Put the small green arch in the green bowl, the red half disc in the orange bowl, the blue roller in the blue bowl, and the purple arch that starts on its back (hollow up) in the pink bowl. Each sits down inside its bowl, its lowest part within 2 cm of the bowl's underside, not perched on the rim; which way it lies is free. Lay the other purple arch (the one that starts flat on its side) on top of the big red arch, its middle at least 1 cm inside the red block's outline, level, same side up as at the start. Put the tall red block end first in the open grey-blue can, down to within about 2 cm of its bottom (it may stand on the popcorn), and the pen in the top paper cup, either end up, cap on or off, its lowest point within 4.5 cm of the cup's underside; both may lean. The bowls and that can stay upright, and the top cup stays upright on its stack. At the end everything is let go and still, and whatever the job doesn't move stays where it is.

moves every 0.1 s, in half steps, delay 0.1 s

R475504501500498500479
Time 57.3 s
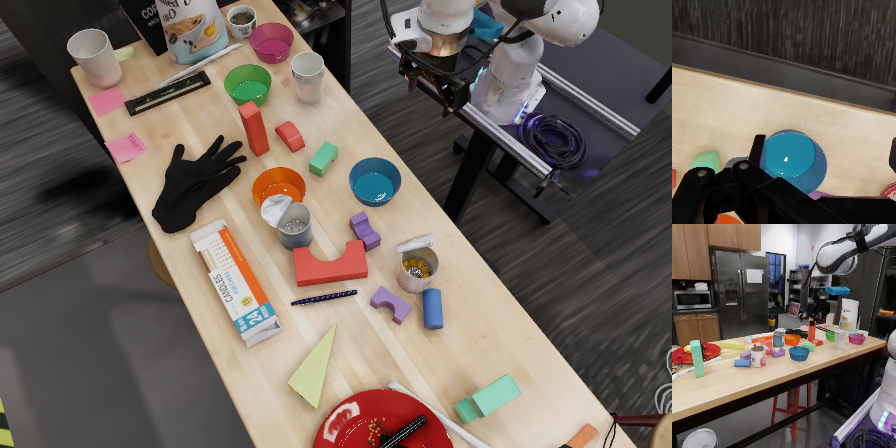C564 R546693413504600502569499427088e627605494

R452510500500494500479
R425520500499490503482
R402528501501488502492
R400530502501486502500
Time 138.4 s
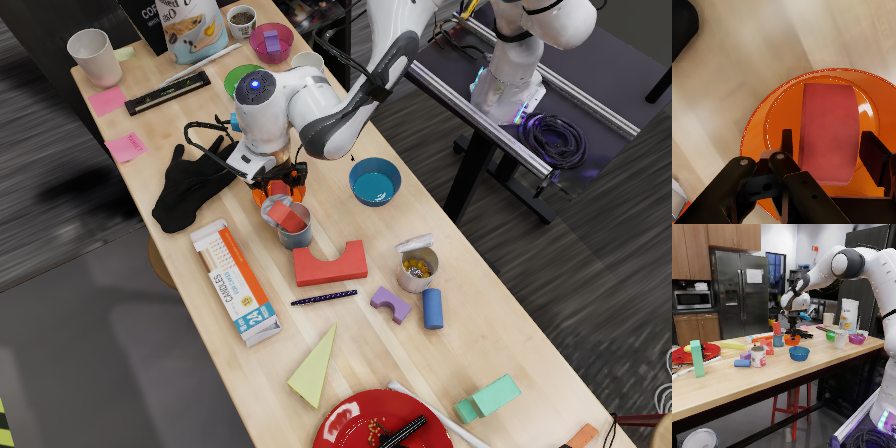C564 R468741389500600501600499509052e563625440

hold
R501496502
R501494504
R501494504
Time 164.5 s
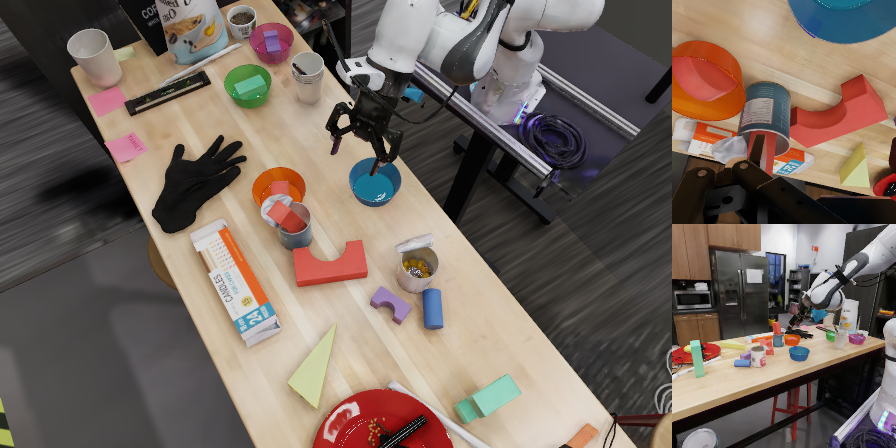C564 R508708383470584456584501446088e595602484

R527532416523510480500
R522528430520510483500
R524530423520510483500
R528534420522510483500
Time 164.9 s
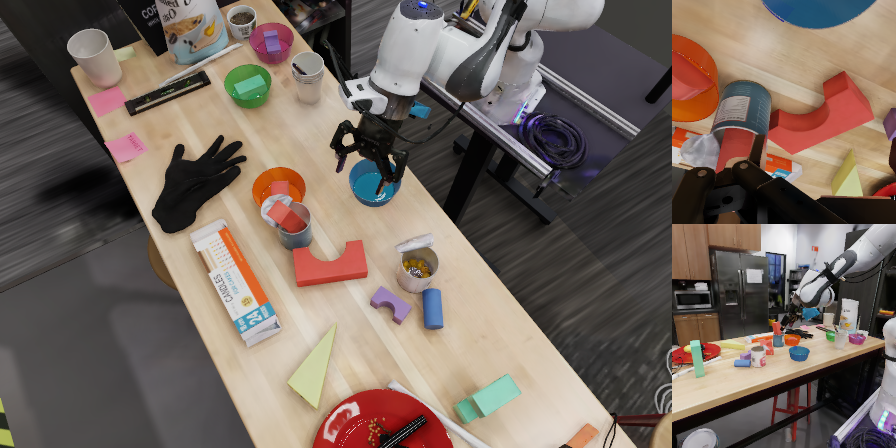C564 R511709374474589462584501446088e595602474

R533536410523510480500
R528532427520508483500
R528536422520508483500
R530538420522510483500
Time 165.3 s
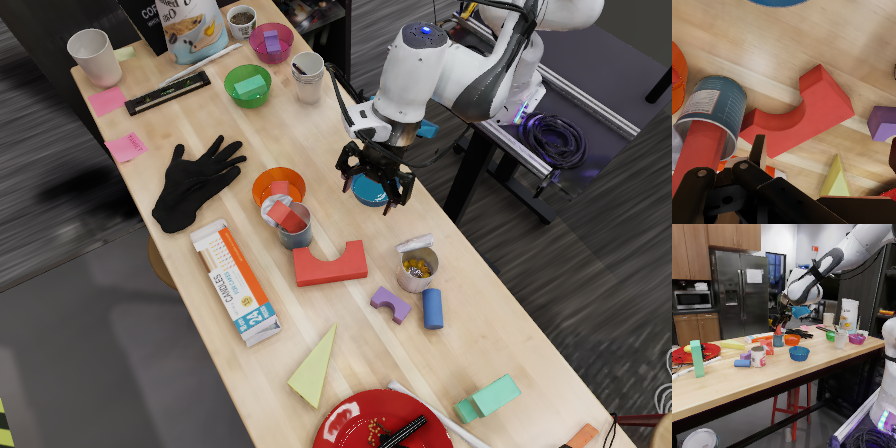C564 R514710363479593469584501445088e595603464

R535540410523510480500
R529536426520510483500
R532540419520508483500
R533544417522510483500
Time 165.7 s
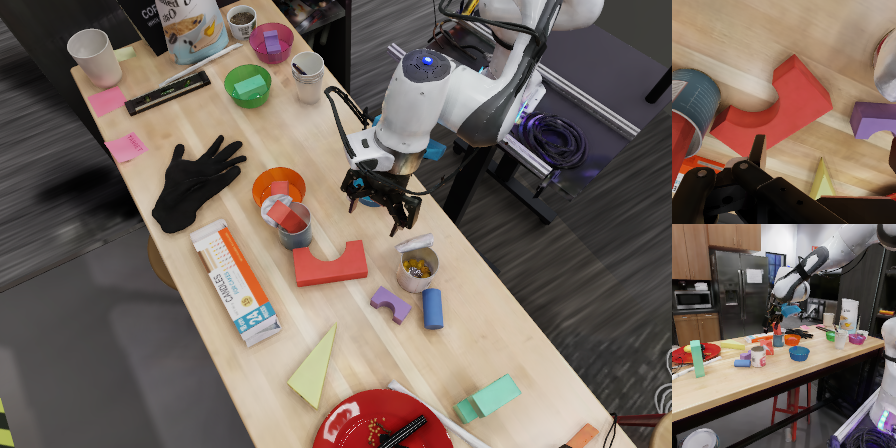C564 R517712353483596476584501445088e595605453

R541546408525510480500
R533542425520510483500
R536548420520508483500
R535552418522508483500
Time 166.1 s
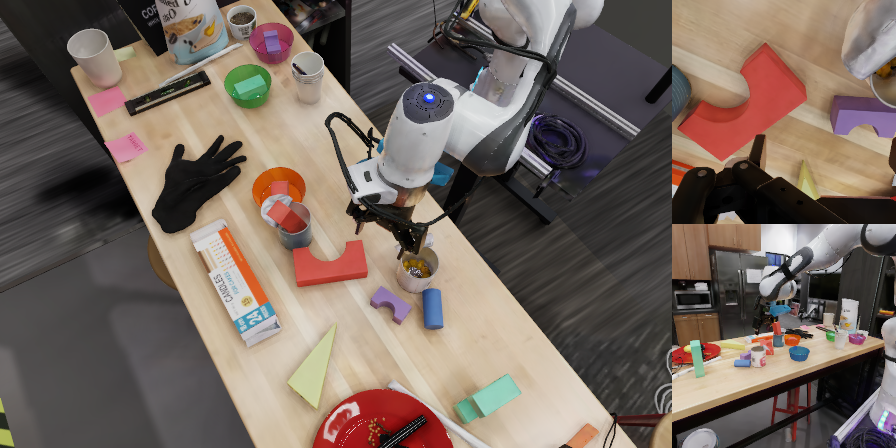C564 R521714342488598484583501445088e596610440

R539554415524510482500
R535552424520510483500
R529560437518510484500
R525566452514510485500
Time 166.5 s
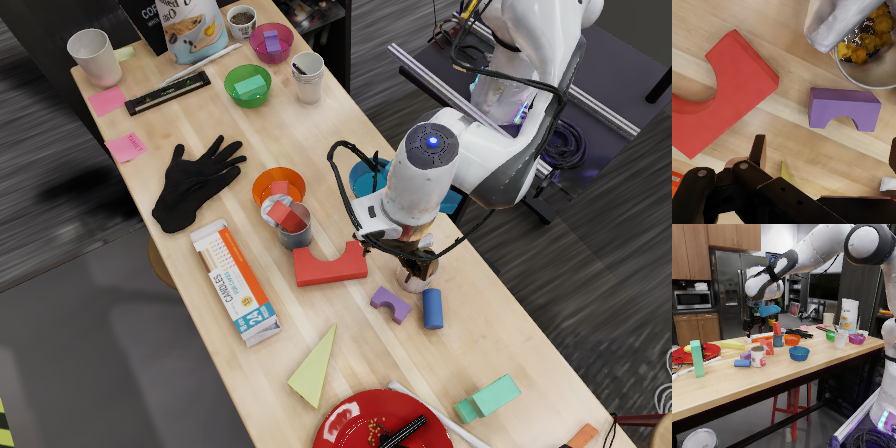C564 R524716333492599491583502444088e595615431

R522566464514510485500
R524562470512508486500
R525556473510508486500
R528550477510508486500
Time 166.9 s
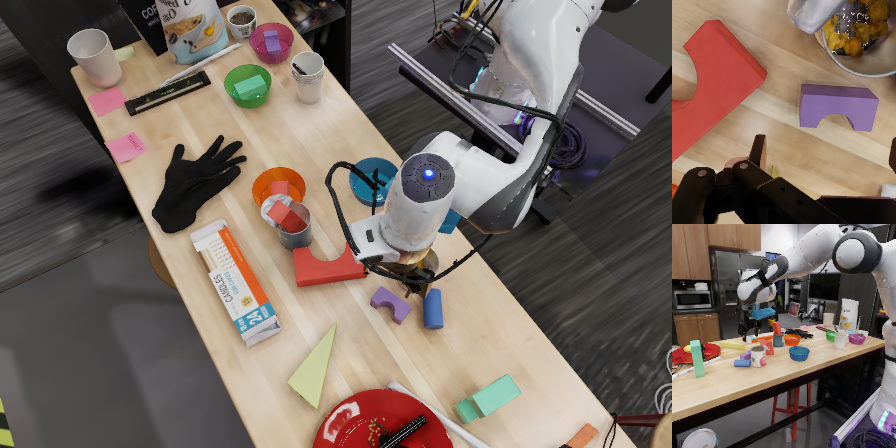C564 R524721328494600495583503444088e594620425

R530548480509508487500
R530548480509510487500
R530548482509510487500
R529546485509510487500
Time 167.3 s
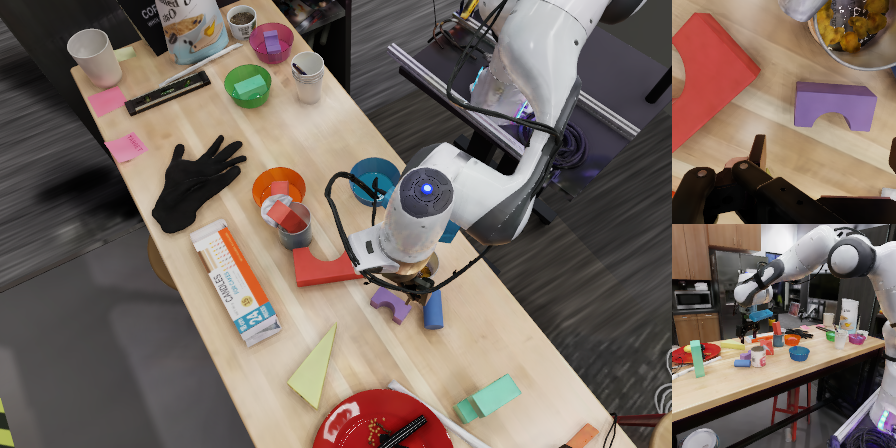C564 R525724326494600497583503444088e594623422

R527542487509508487500
R526538490507508487500
R527534492507508487500
R527532494505508488500
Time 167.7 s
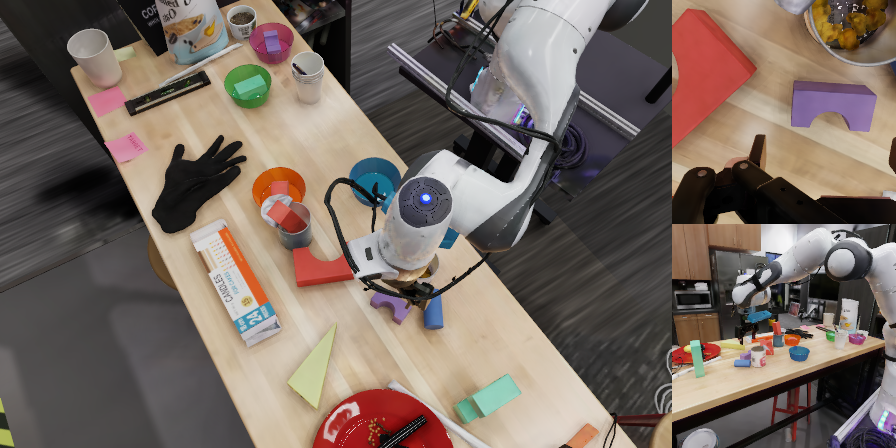C564 R525725325495600498583503444088e593624420

R528532496505508488500
R528532496505508488500
R522528497505508490500
R513520496505506494500
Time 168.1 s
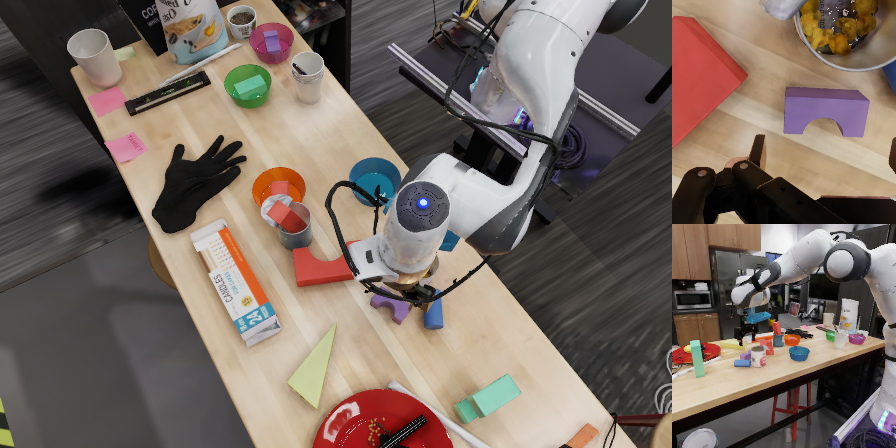C564 R528728325499600500582501442088e593625419

R505510496
hold
hold
R501494502
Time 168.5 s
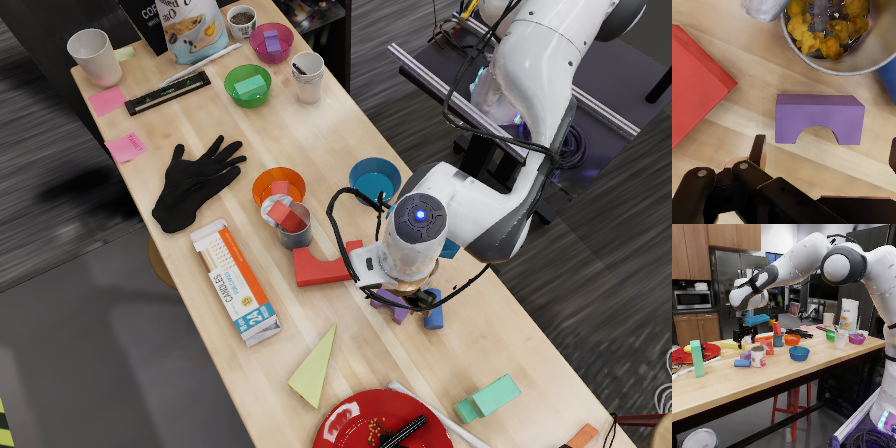C564 R528730324500600501581501441088e592627417

R501496504
R501498504
R503498503
R503498503
R501498504
R503498503
R503498503
R503514503
R504530505
R504544505
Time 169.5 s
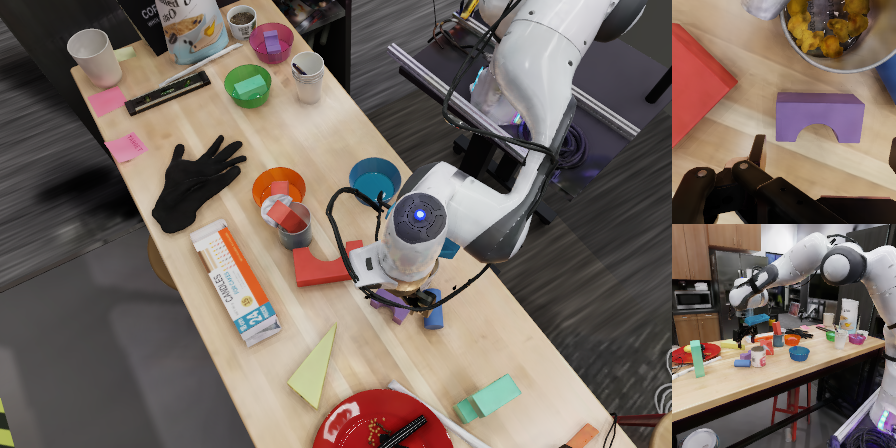C564 R528730324500600501581501441088e592627417

R501550502
R496550495
R493544492
R491538490
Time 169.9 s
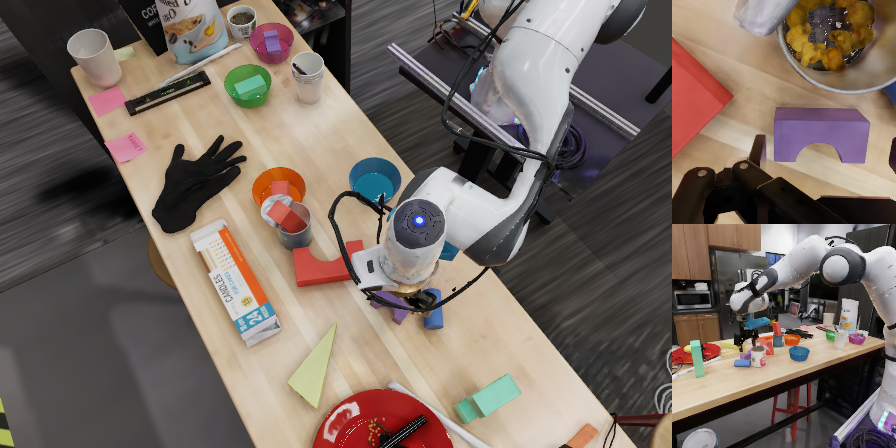C564 R529735325501600503580501441088e592628417

R491534490
R491532492494498502500
R491530492494498502500
R491528492
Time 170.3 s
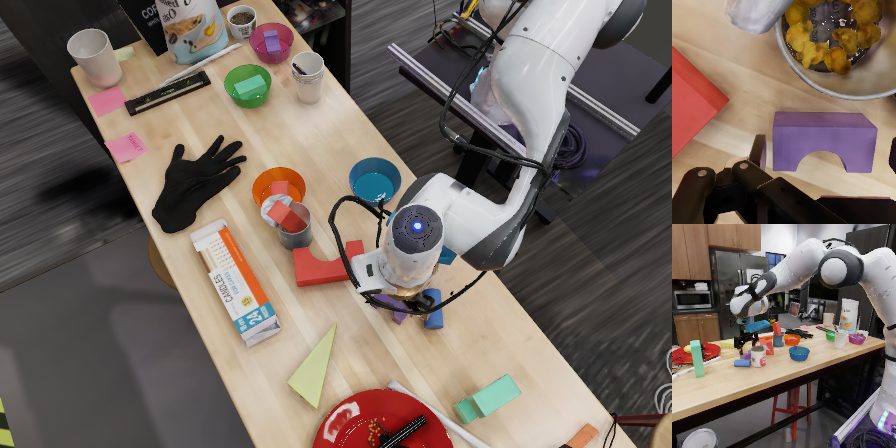C564 R529739325501600503580501440088e592629415

R491528492
R491524492496496501460
R493520492496496501460
R491516492497496503460
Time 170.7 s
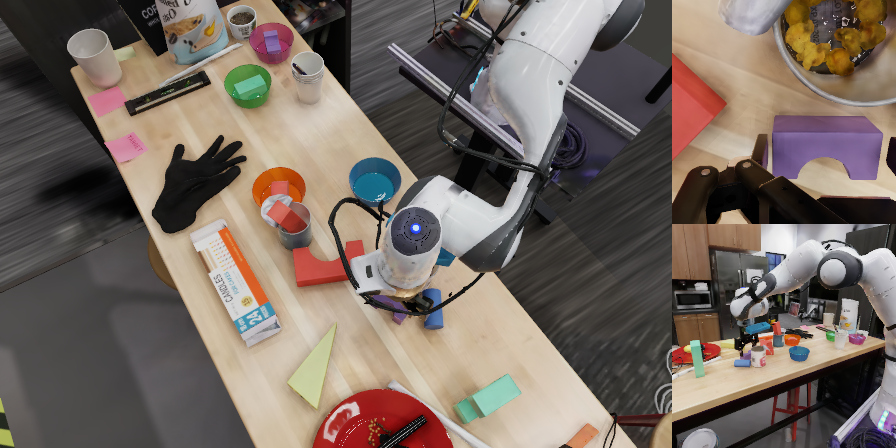C564 R529741325501600503580500440080e591630415

R491512490495496504460
R491512490495496504460
R491512492495496504460
R494512495496496501460
